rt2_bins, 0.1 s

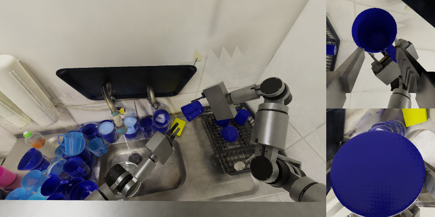R 522 -162 428, 31 64 -70, -57 -46 -68, 69. L 422 -62 408, 77 -61 19, -3 25 97, 33. Base. Camera 81 -2 923, 66 0 -75, 1 -100 0

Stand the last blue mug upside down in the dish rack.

0 138 115 122 121 113 127 86 128 128 128 128 128 128 150 128 128 128
